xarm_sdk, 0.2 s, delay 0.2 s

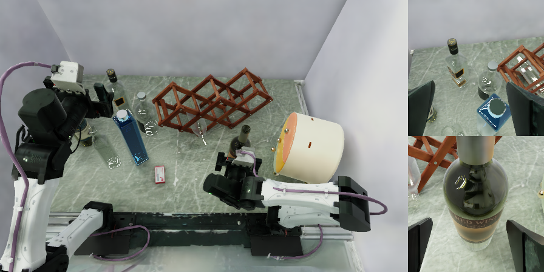R 204 -160 161, 97 -17 -16, -17 -99 -1, 87. L 268 269 421, 99 -12 -12, -12 -99 -1, 86. Camera -191 -10 947, 52 -4 -85, 0 -100 4
right.set_servo_cartesian([203.6, -159.8, 161.4, -175.9, -80.8, -13.9])
right.set_gripper_position(850)
left.set_servo_cartesian([268.0, 269.1, 421.1, -175.1, -83.3, -11.9])
left.set_gripper_position(843)

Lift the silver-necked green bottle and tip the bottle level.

right.set_servo_cartesian([244.3, -169.6, 129.6, -175.5, -82.1, -13.5])
left.set_gripper_position(850)
